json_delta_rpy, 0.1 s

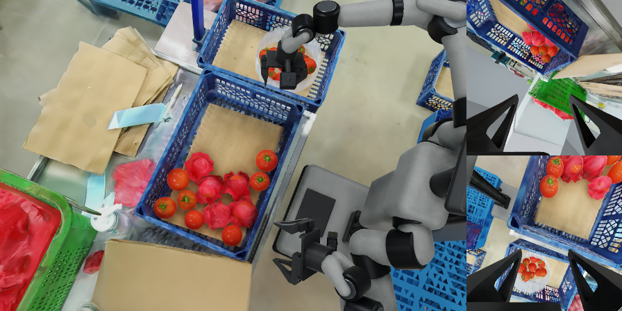R 434 -166 440, -9 36 -93, 93 37 6, 82. L 279 266 552, 78 1 -63, -35 83 -43, 89. Camera 366 327 1448, 10 -23 -97, -92 -40 0

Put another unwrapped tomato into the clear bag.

{"right": {"position": {"x": -1.7, "y": 28.8, "z": -4.9}, "rotation": {"roll": 1.3, "pitch": 1.8, "yaw": 5.3}, "grip": 0.92}}
